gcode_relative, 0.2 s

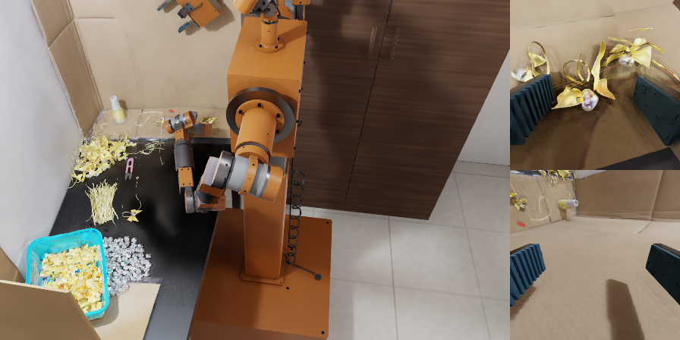R 376 -366 426, 78 -1 -63, 63 2 78, 88. L 306 -288 17, -8 -76 -64, -99 12 -1, 68. Camera -106 989 1196, 10 -67 -74, -99 -14 0

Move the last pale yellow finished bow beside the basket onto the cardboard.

T2 G91 G1 X1.1 Y6.9 Z11.0 A0.1 B0.1 C0.0 S69.1
